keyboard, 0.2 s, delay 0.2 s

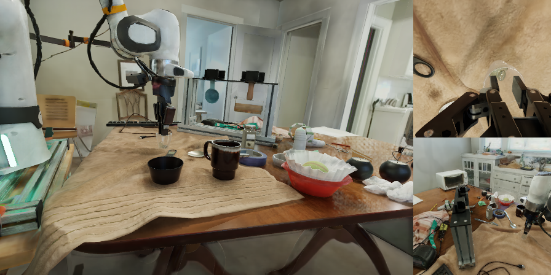R -132 139 652, 1 100 0, -52 1 85, 20. Camera 210, 2 22 97, 100 -8 0

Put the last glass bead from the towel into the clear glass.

> r16 x1
